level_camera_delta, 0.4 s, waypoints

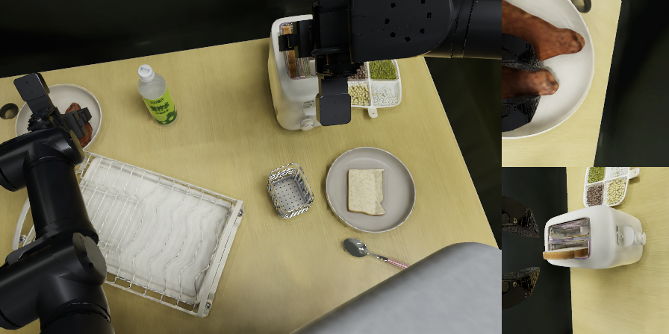R 98 600 458, -8 82 57, -99 0 -13, 43. L -451 859 431, -25 75 62, 92 0 38, 31. Camera 884, 0 95 32, 100 0 0

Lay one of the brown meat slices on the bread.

R500500500500500500501 L505396494500501500469
